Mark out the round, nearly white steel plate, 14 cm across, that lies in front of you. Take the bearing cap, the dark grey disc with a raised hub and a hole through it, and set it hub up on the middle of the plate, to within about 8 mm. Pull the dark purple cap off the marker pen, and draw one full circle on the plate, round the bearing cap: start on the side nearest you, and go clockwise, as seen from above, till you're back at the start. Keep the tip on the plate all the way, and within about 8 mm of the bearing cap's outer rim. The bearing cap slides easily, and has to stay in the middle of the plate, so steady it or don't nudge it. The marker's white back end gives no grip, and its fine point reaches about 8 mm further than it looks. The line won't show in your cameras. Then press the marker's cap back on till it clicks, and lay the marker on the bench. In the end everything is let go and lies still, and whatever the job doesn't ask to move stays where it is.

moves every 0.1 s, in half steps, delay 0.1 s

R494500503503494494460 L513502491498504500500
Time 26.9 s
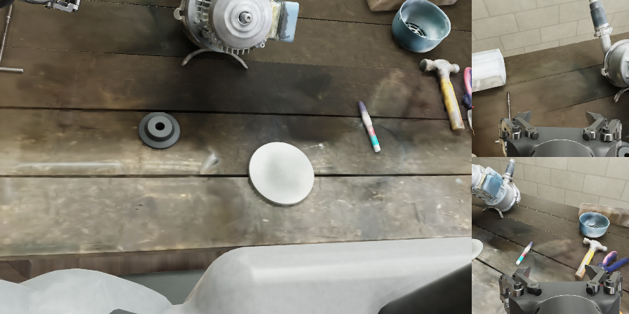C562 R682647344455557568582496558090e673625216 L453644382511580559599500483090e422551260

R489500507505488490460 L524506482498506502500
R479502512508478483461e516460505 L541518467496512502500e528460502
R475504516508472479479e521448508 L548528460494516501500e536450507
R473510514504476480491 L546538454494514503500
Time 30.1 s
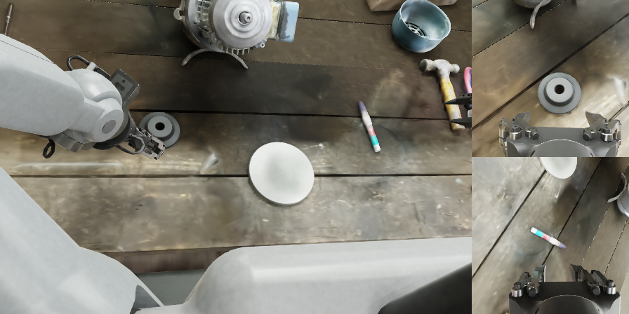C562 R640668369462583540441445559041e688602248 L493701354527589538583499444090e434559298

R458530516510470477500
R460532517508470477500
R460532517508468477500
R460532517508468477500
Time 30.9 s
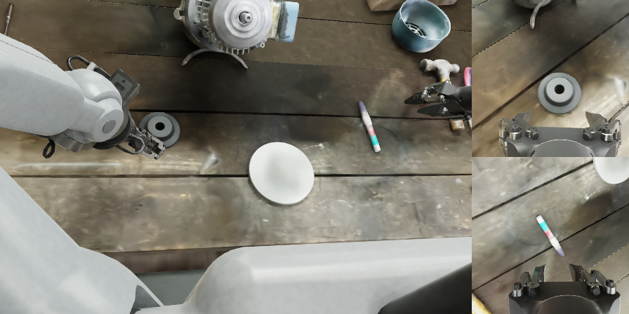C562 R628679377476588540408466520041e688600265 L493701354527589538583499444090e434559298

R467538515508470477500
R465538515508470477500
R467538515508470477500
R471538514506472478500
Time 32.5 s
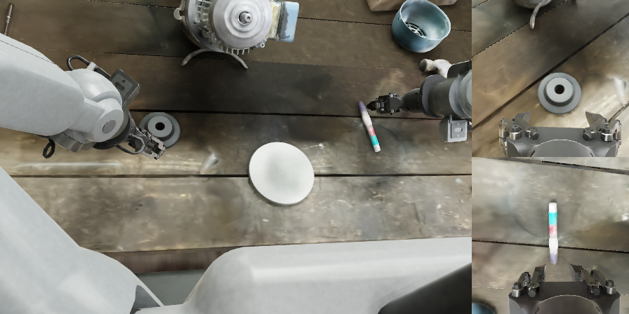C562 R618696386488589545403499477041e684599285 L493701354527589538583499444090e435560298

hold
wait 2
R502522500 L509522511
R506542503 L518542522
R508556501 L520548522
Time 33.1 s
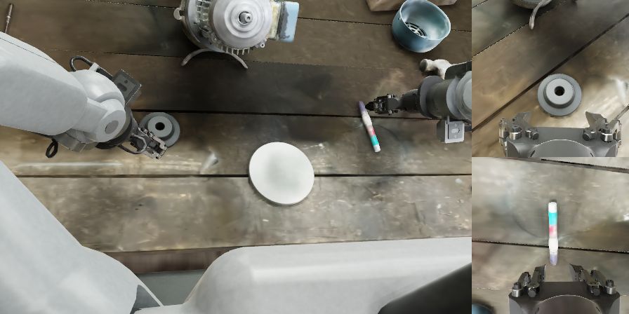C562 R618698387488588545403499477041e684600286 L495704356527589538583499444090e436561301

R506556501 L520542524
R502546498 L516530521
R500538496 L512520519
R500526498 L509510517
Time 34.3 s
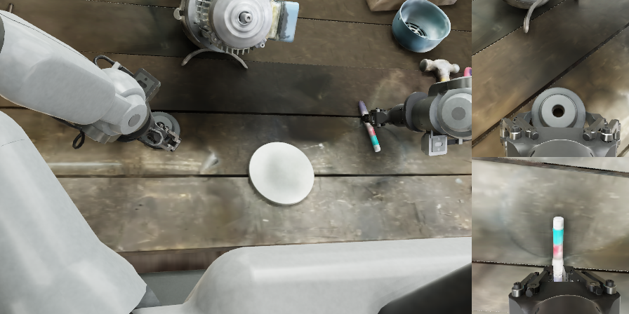C562 R619711387488589545403499477017e682600291 L501712364527588538583499444088e442569311

R498500500500500500484 L510472495
R500490498 L535462489500504500490
R500482498 L556460485500508500490
R500482502 L545472486500506500490
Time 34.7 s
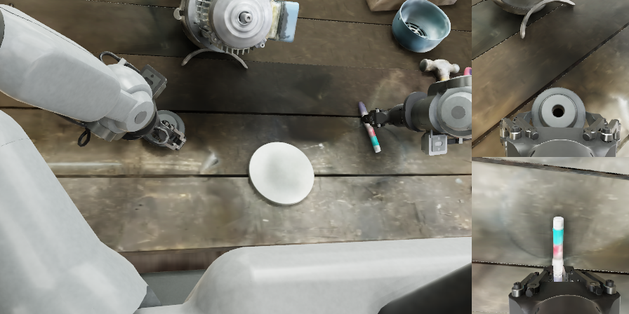C562 R619711386489589544403499476017e682600291 L505707363527589538582499443088e443566310

R498474502500504504490 L545480486500508500490
R494466497497506506490 L558484483500510500490
R492458499497508506490 L574480478500512498490
R494470501498506504490 L550486484498508500490
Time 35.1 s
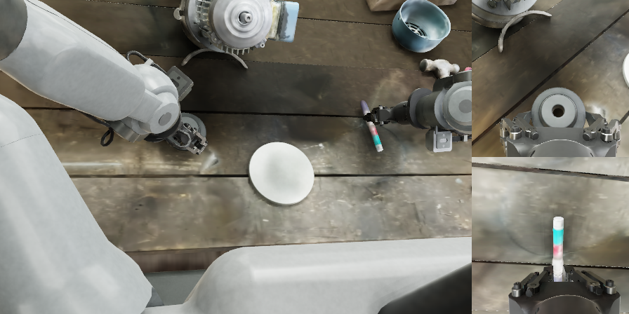C562 R618706385488590542402496480017e683599289 L517703360530588536578499437088e448564313

R492472501495508508490 L550492482498510500490
R490470495493512511490 L560492483500512500490
R490462497493514511490 L574492476500512500490
R494472497495510508490 L550496482500508500490
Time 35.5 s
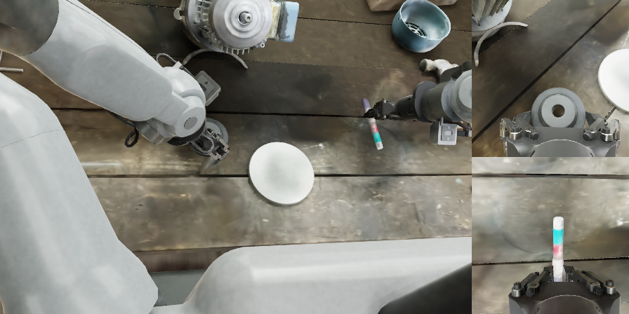C562 R616701383485591538401488488017e683599288 L529701356532588534573499432088e453563316

R488474497495510508490 L550498480500510500490
R487474491491514511490 L560498479500510500490
R483468490491514513490 L576496475498514498490
R490476497495510508490e500486498 L550498482498510500490
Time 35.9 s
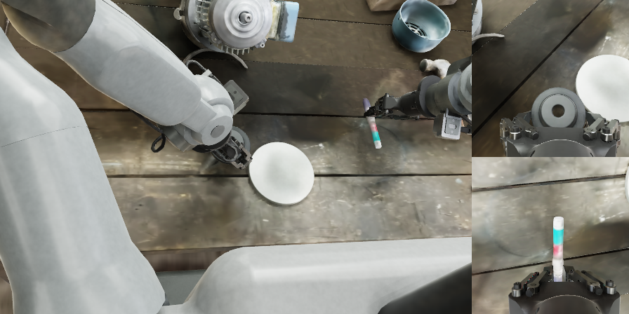C562 R613698381481592534402482496017e684598287 L539701353534588532569499427088e459564320

R488478495495510508490e500486498 L547502486500508500490e511524515
R483476488493512509490 L560502483500510500490e514532519
R479470488491514511490 L574502476498512498490
R489478493495508508490 L549500488500508500490
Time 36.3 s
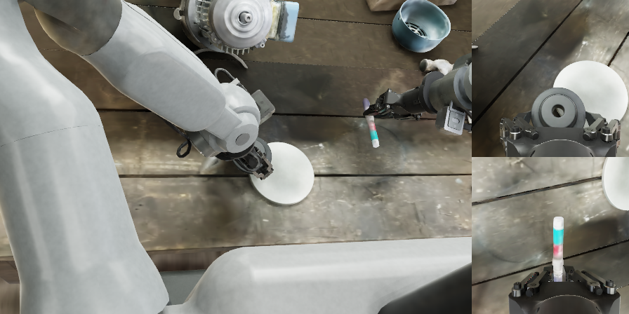C562 R611694378478593530403475506017e684597287 L550701349537589528563499422088e464568324

R488478495495510508490 L547504488500506500490
R483480484491514511490 L558510485e516548521
R479474484491514513490 L572510478500506500490e518562524
R489480493495508508490 L550506484
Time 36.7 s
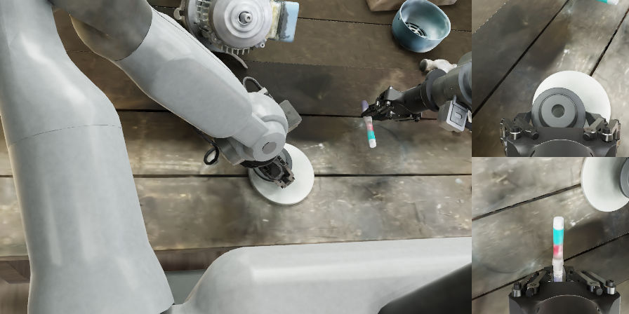C562 R607691375474593526406469516017e684596286 L561703346537589527560499420088e469573327

R483478488493514511490 L524500496
R472472475486522517490 Le480526500
R468468471484522519490 Le472534498
R472468475486520519490
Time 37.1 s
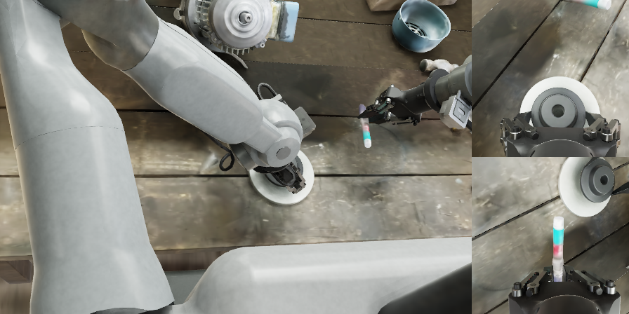C562 R602687370466592520414461532017e685596284 L565704345538589527559499419088e469579329

R483478486491514511490
R487482489491512509490
R483482488491514513490 Le478526496
R487482489491514511490 Le476530496
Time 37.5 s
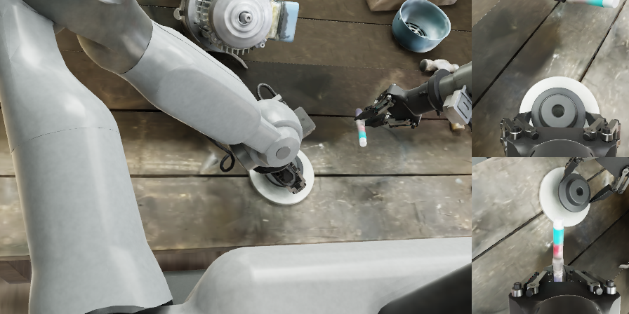C562 R599684367460590517421457543017e685596282 L565703345538589527559499419088e467582329

R495488494495508506490
R492488497495508508490
R490486495493512509490
R494488497493512509490
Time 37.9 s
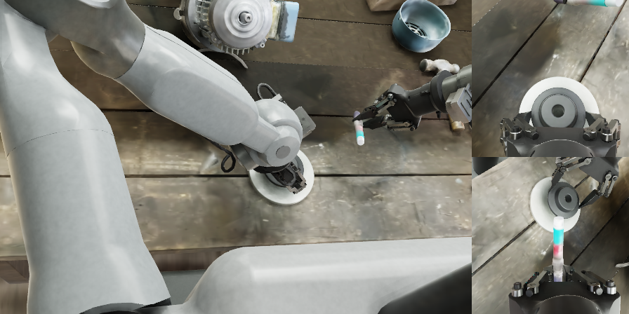C562 R596682365456588515427455551017e686597281 L566703345538588526559499419088e465584329

R496488496493512509490 Le484518497
R496488498493512509490 Le486518497
R496488498493512509490
R498490500495508506490
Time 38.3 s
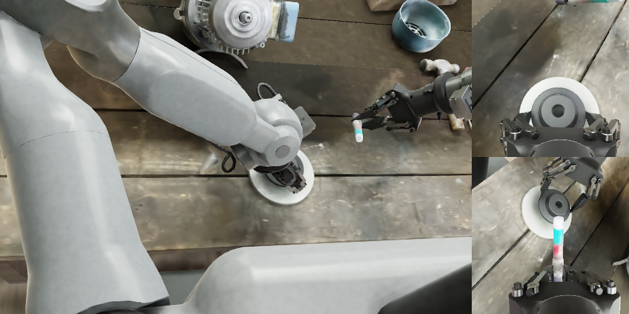C562 R595680363451586514435453559017e686597279 L565703345538588527559499419088e464586328

R502494502
R502496502
R502496502
R502496502
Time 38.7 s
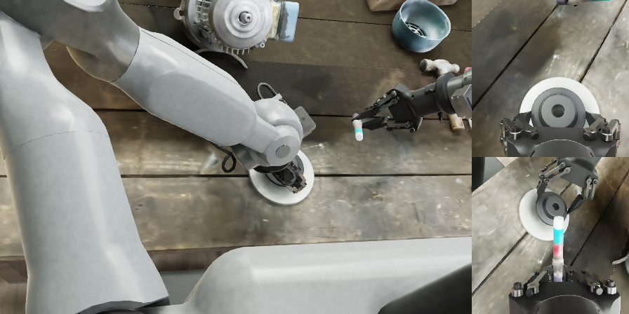C562 R595680363450586514437453561017e686597279 L565703345538588527559499419088e464587328

R502496502
hold
hold
hold
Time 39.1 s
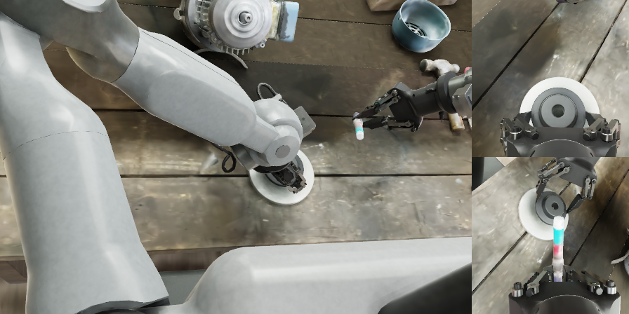C562 R595679363450585514437453561017e686597279 L565703345538588527559499419088e464587328

hold
R496500498496504504490 L502510500
R494500497494508505490 L504520500
R492504497491512509490 L506524501
R487504493489516515490 L506520503
R485506491487518515490 L504514502
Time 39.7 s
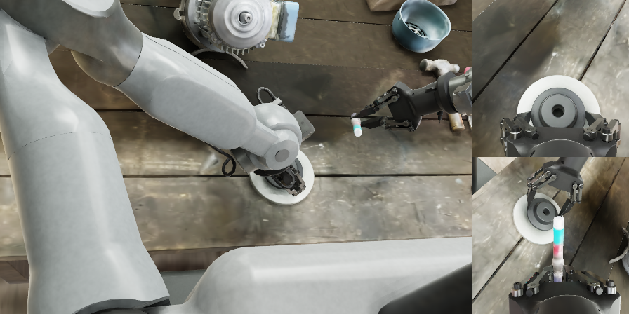C562 R593678363446583514444452568017e686597278 L566707345538589526559499419088e465589329

R483508488485518515490 L502510502e496520500
R477508488485518515490 L502506502e494518499
R477508486485518515490
R471508481487516515490 L502500502500500500514
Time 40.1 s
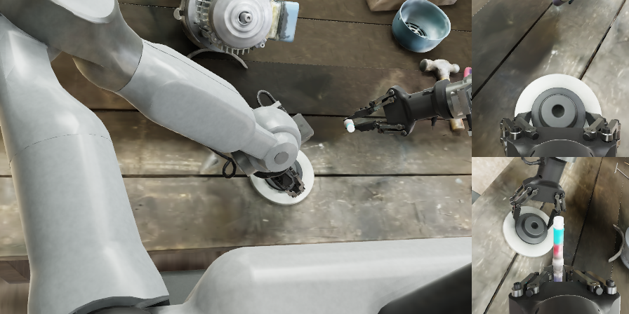C562 R588679362438577513461455581017e687598277 L567708345538589526559499419088e464592329

R466508479487516515490
R460510476485516515490 L500490502
R458510476485516515490 L500480500
R454510472485516515490 L496472498
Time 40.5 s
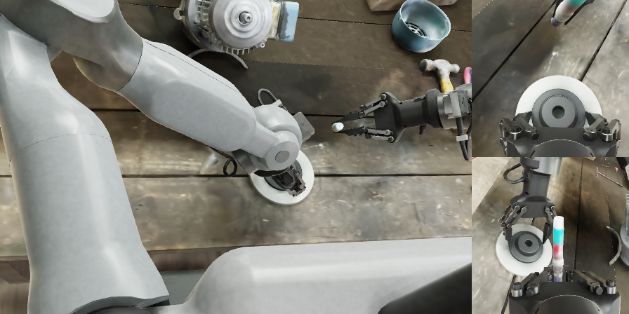C562 R581680359432571515477460589017e687598276 L567707346538588527559499419089e463591329

R450510470485516515490 L492470495
R445512467487516515490 L475466492503504494500
R441512467487516515490 L459460486505508488500
R437512460485514515490 L446468477510514479460
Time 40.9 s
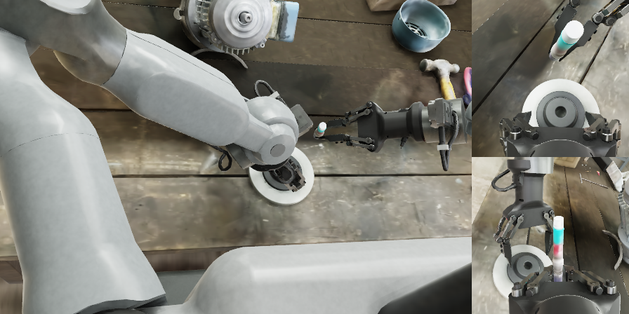C562 R573681355427566518492466594017e687598277 L564701345541587527557499418089e458588325

R435512462485514515490 L446476473512518473460
R429514460485514515490 L439488467508516473462
R428516456485514515490 L440488473510516473481
R451512466489506509490 L462496481505510484492e450494453
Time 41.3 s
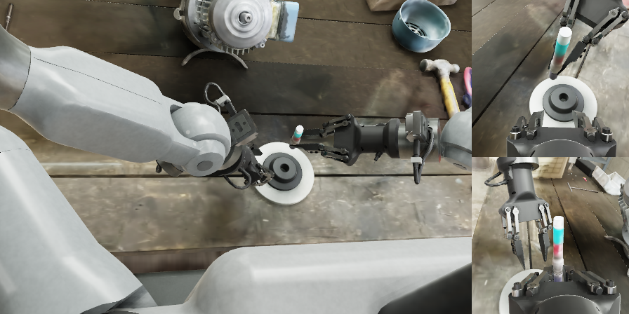C562 R559683350422558522510476597017e685599281 L552695341563572529544497410042e436587310

R451512466489506509490 L461498483505510484500e458496452
R440510471489514513490 L456488480512516475500
R451512464489506509490 L455502486505508486500
R453512464489506509490 L459502490505508486500
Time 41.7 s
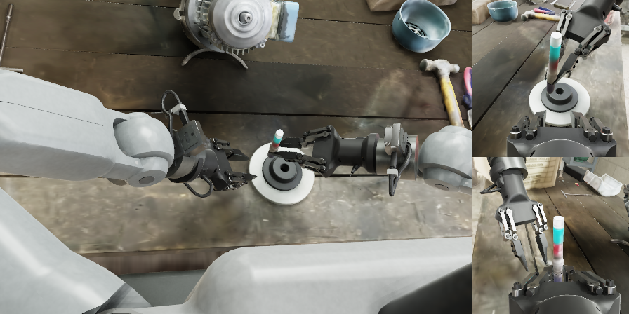C562 R550685345420555524517483597017e684600287 L544694338573562527537497407041e425588299

R450508474491510511490 L461490489510514481500
R449510463489506509490 L453502492505508484500
R460510470491506509490 L465500491503506488500
R468508477493506509490 L467500491503504492500
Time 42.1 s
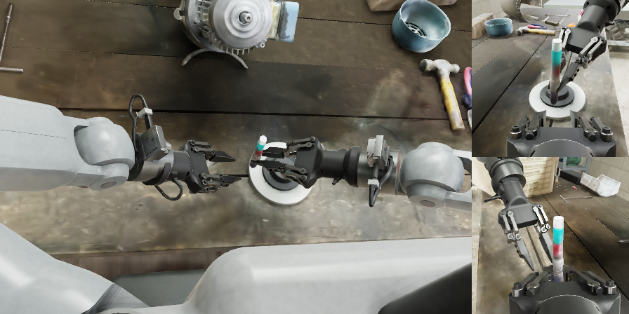C562 R542685342418550528526490596017e681602293 L537692336583551524529498404041e419589290

R476510478491506507490 L471500491503502494500
R479506482494504505490 L478496494
R481502484496502504490 L482496494502502496500
R485502487496502504490 L488496497
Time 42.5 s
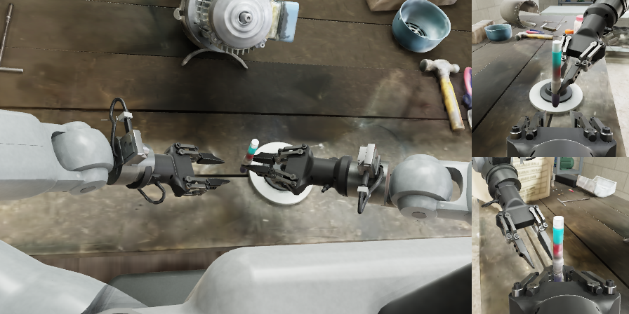C562 R539687340418548529531494595017e680604296 L533691334585547523527499404041e417590285

R485502489496502504490 L490502499
R485502489496502504490
R483502488495502506490
R483502488495504506490
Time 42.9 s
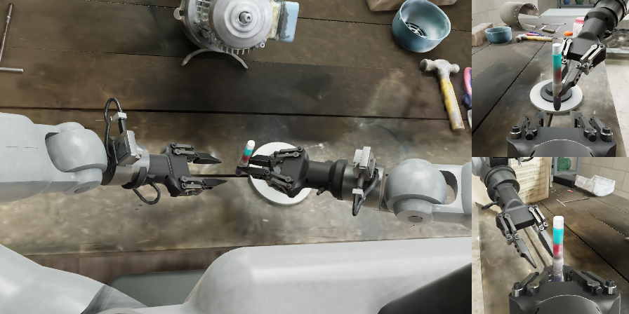C562 R537687339417547530533498594017e679605298 L532691334585547524527499404041e416590284

R489504489
R493502489
R495500494
R494498495
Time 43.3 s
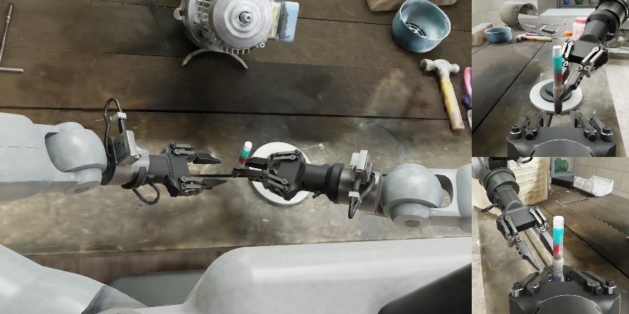C562 R536688338417547531534499594017e678606299 L532691334585547523527499404041e416590284

R496500496
R496500496
R496498496
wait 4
L512506501
L524510504498500500500
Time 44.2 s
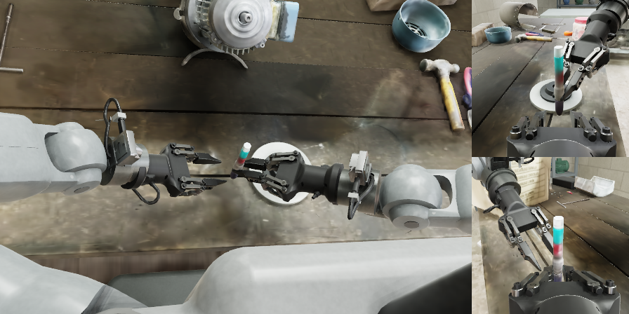C562 R535687338417546530534500594017e678606299 L532692334585547524527499404041e417590286

L532514505
L532516507498500500500
L526514504
L520510504
